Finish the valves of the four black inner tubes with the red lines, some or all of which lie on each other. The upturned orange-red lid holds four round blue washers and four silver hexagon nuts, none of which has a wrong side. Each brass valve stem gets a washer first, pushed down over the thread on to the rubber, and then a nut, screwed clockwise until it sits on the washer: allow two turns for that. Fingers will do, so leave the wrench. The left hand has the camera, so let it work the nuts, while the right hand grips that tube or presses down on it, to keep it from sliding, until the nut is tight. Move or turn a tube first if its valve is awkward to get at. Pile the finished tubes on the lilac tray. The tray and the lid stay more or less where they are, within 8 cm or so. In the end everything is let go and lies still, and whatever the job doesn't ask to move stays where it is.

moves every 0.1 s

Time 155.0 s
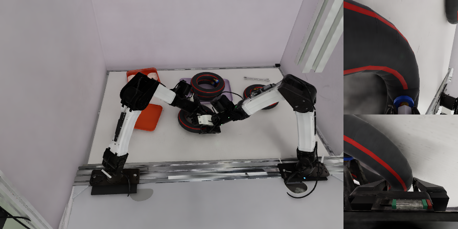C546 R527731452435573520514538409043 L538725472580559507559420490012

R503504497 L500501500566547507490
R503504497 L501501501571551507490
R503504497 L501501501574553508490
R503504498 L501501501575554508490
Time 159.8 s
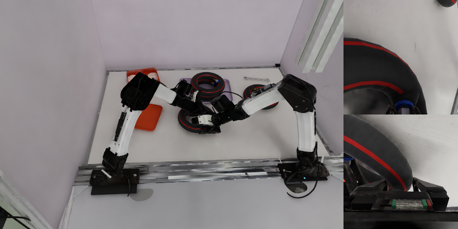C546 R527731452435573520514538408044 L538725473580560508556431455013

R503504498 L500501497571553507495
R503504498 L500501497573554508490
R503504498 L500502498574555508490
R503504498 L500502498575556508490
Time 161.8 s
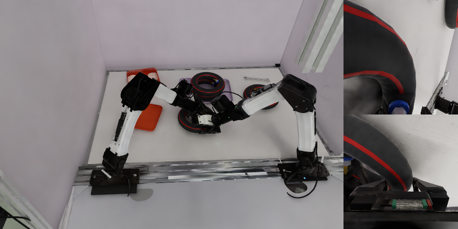C546 R527731452435573520514538408043 L539725473581559508559419505031

R503505498 L495502497493496500500
R503505498 L494502497496498500500
R503504498 L494502497497499501500
R503505498 L495502497
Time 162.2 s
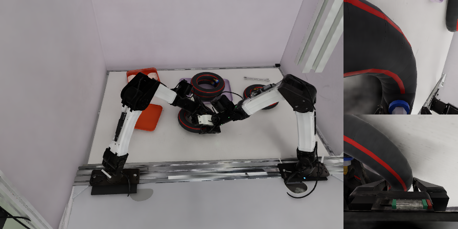C546 R527731452435573520514538408043 L539725473581559508558419510031

R503504498 L496502496
R503504498 L497501496
R503504498 L497500496
R503504498 L498498498
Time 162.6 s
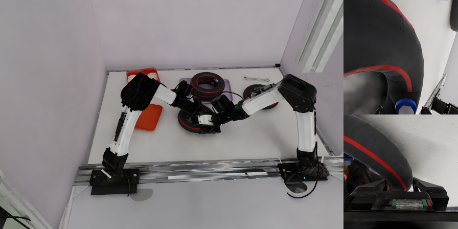C546 R527731452435573520514538408043 L538726472580560507559420511031

R503504498 L499497499
R503504498 L500496500
R503505498 L500495500
R503505498 L501495500
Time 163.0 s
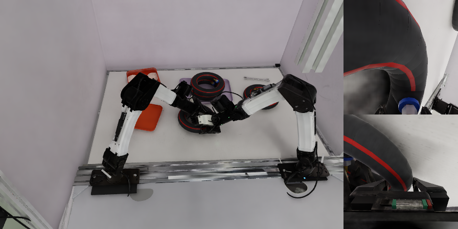C546 R527731452435573520514538408043 L538727471579560506559420512031

R503504498 L501495501
R503504498 L501495501
R503504498 L501497500
R503504498 L501498500
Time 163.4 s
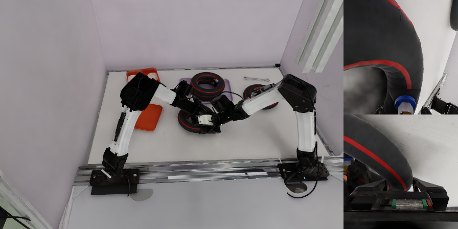C546 R527731452435573520514538408043 L538726471580560507559420512031

R503504498
R503504498
R503504498
R503504498 L500499501501500500494
R503504498 L500500502501500500494
R503504498 L500500502520514502477
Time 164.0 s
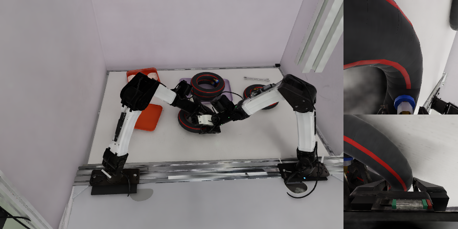C546 R527731452435573520514538408043 L538726471580560506559420510022

R503504498 L500500502540528504481
R503504498 L500500502556540505489
R503504498 L500500502565547506495
R503504498 L501500502570550506495
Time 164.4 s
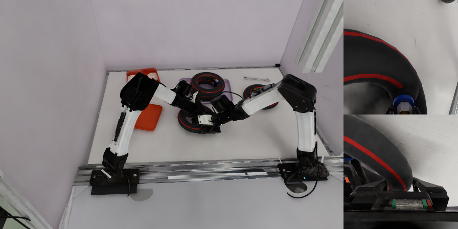C546 R527731452435573520514538408043 L538726471580560506558427464013

R504505498 L502500502573552507495
R504505498 L503499503574553506490
R505505499499501497490 L504499502574554506490
R505505499499501497490 L505499502575555506490
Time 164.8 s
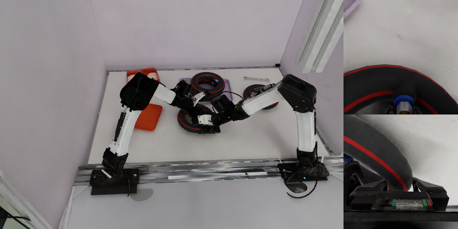C546 R526731452434573519514537408043 L537726472579560507528474407013

R505505499499501497490 L505499501575555507490
R505505500500502497490 L505498501555541505490
R505505500500502497490 L504497501536527503490
R505505500500502497490 L503497501494497498520
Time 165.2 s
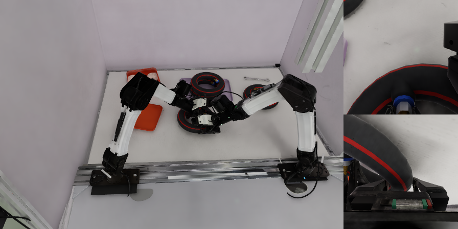C546 R526730452434572519514537408043 L537726472579560508486531406013

R506506500500502496490 L503497501460473495520
R506506500500502496490 L503497500434454492518
R506506500500502496490 L503497500419443490500
R505505501500502497490 L503497500412437490500
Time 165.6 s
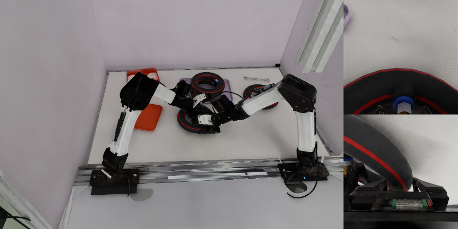C546 R526730452434572519514537408043 L537726472580560507514493401031

R504505501500502497490 L503497501406433489500
R504504501500502497490 L503498501401429489500
R504504501500502497490 L502498501395424488500
R504504501500502497490 L503499501413438490494
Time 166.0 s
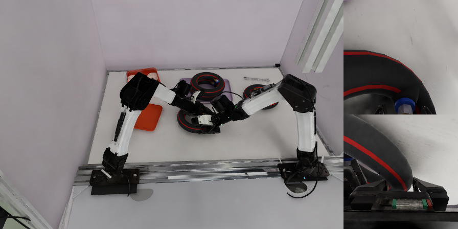C546 R526731452434573519514537408043 L537726472580560507555433450031

R504504501 L503499500432451492494
R504504501 L503500500470479496477
R504503501 L503500500508506500481
R504503501 L503500500539529504489
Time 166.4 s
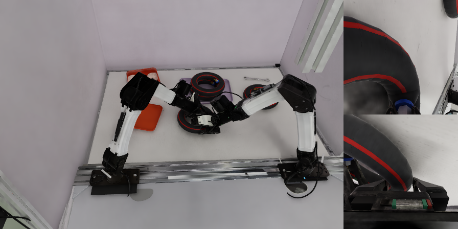C546 R526731452435573520514537408043 L537725472580560507560422482013

R504503502 L503501500557541506495
R504503502 L503501500566547507495
R504502502 L500500500500500500495
R504502502 L500500500500500500490
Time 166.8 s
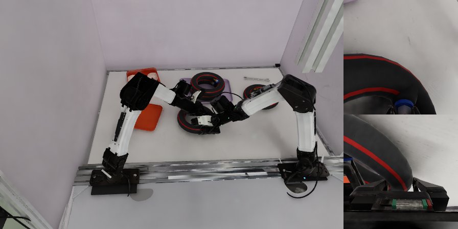C546 R526731451435573520514538409043 L537725472580559507550439438012

R504502502 L500500500491494499490
R504502502
R504502502
R504502502 L501500499499500500517
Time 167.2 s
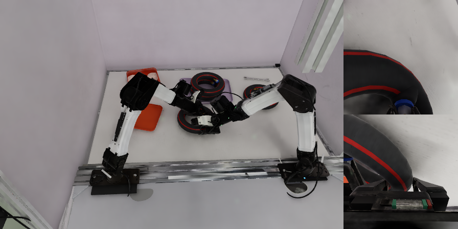C546 R526731451435573520514538409043 L537725472580559507553435445011

R504502502 L501500499499500500517
R504502502 L501500500499500500516
R504502502 L501500500
R504502502
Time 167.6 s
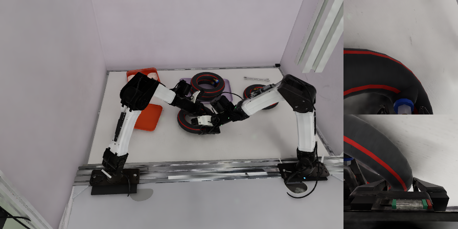C546 R526731451435573520514538409043 L537725472580559506553435445027

R504502502
R504502502
R504502502 L496496500500499501500
R504502502 L492492500500499503500
R504497502 L480479499499499507500
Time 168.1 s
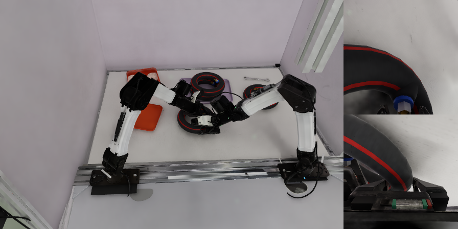C546 R526731451435573520514538409043 L537725471579561505553435447027

R504492502 L468467499499499511500
R503479502 L462449502500499516505
R503466501499501499490 L460436505501499520505
R502453501 L443452507500498523500
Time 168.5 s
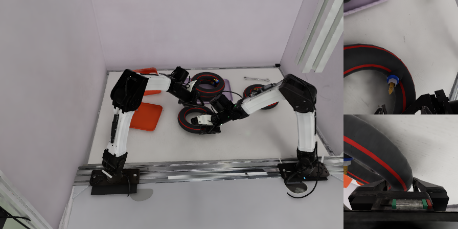C546 R527730451437576518515534407043 L529706473574567507559440447032

R500441502502500502490 L423478505497498526500
R496433505504499504490 L402508503493498528500
R491428507507498507490 L395522504492498529500
R485425511510497510490 L398520503493500527500
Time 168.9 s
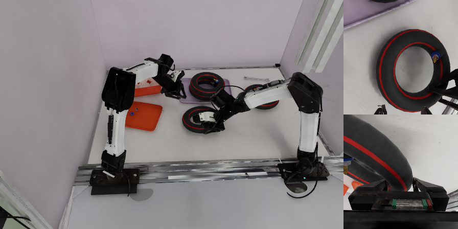C546 R532725447446583512515523404043 L503702477558581507574451453032

R481422514513497513490 L403512502495502525500
R477424516515496515490 L406505502497503524500
R474424519517496518490 L406504503497504523500
R471427521518496519490 L405505503496504523500
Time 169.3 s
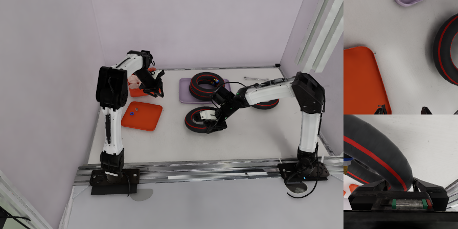C546 R534723445451587508516518403043 L476702481542590507583465456032

R470430522518496520490 L405507502495504524500
R469431523519496521490 L407520502493504525500
R468431523519496521490 L411535501490504526500
R468431523519496522490 L434559497488504526500
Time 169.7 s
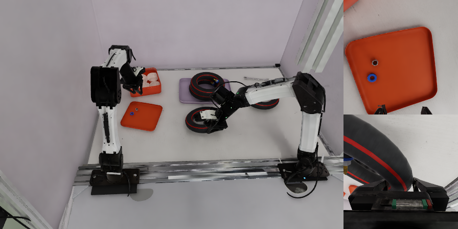C546 R535722445451587508516518403043 L449703485525597508589481459032

R468431524519496522490 L454574496489503525500
R469434523519496521490 L475574494491503521500
R473446520517496518490 L486571495493503518500
R480464516513497513490 L491555499495503514500
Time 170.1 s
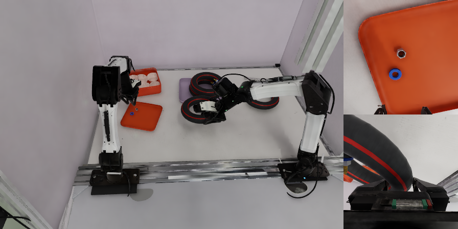C546 R529708449440579515515530406043 L442720484509600501590492458032

R487483512509498508490 L492543500497501511500
R491495508505500505490 L492530499497500509500
R493498506503500504490 L492524496496500507500
R495500504502501503490 L494521493494500506500
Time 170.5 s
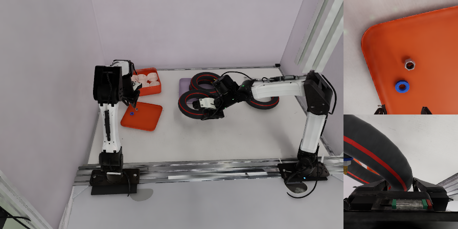C546 R527704451436574519515537408043 L441724486504600504590498457032

R498503502 L495521491493500505500
R501506501 L495521490493500505500
R503508499 L496520490493500505500
R504509498498500497490 L496518490494500504500
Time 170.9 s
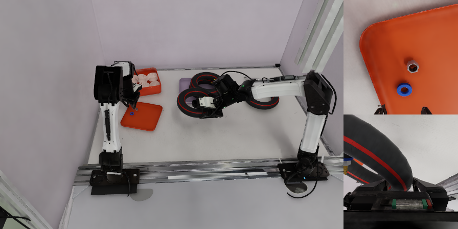C546 R525703452434572520514538409043 L441727485502600502590499457032

R504509498498500497490 L497511493495500503500
R503507498498500498490 L498504496
R503506498
R502506498 L500498500
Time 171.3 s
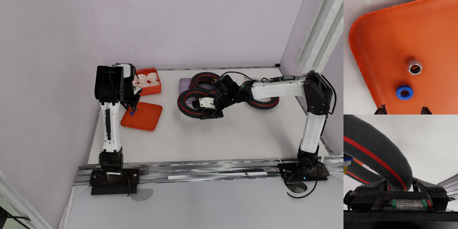C546 R526704451434573520514538409043 L440729484500600499590499457032

R502505499 L500497500
R502504499 L501497500
R502504499 L501497500
R501504499 L501497501
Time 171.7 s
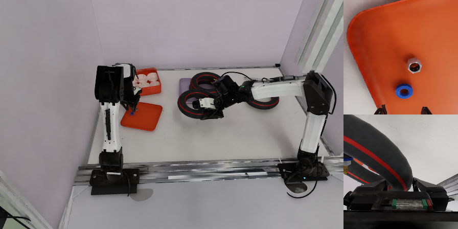C546 R526704451435573520515537408043 L440729483500600498590499457032

R500503499 L500498502
R500502500 L500498502
L500498503
L500498503
